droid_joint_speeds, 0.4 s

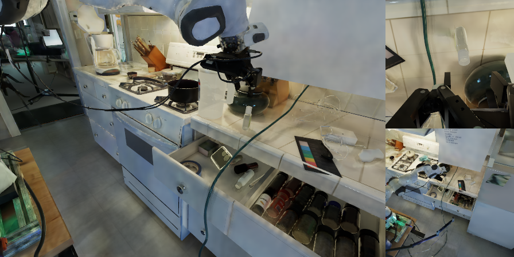R joints -48 40 19 -71 4 136 -33, 726 -440 372, 50 -4 -87, 7 100 0, 55. Camera 128 -758 565, 64 60 -48, 70 -72 2

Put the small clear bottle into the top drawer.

[0.13, 0.27, -0.06, 0.25, -0.04, 0.03, 0.04, 0.38]
